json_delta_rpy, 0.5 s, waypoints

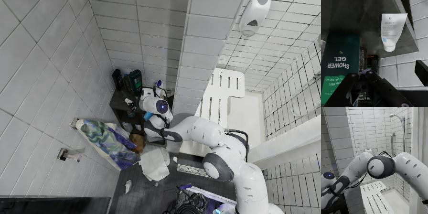R 476 745 218, 30 66 -68, -91 41 0, 63. Camera -13 416 1217, 44 13 -89, 29 -96 1

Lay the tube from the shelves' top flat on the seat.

{"arm": {"position": {"x": 18.7, "y": 49.8, "z": -80.3}, "rotation": {"roll": 0.2, "pitch": 0.0, "yaw": -1.0}, "grip": 0.72}}
